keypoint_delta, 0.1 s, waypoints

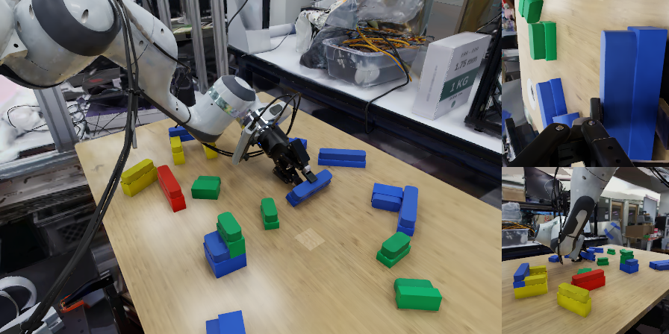R 115 481 638, 56 50 -67, -32 87 38, 43. Camera 512, -3 56 83, 100 5 0

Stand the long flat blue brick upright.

R492501508503498499499505502
